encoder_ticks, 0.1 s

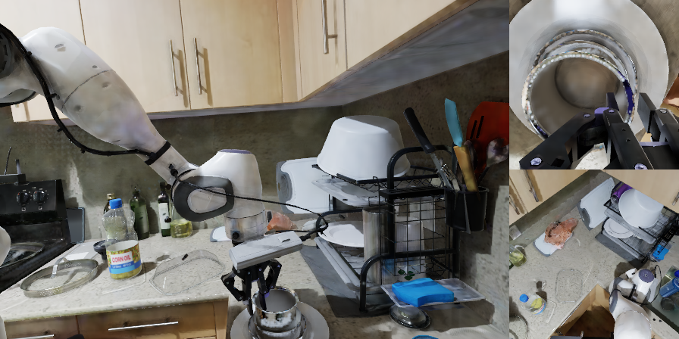R joints -21 2 -5 -138 0 145 -95, 453 -222 90, 5 -2 -100, -93 37 -5, 26. Camera 88 -642 457, 68 73 -12, 72 -69 -8
1804,2076,1993,473,2050,3692,963,26

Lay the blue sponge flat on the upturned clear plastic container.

1804,2051,1992,504,2042,3633,968,52
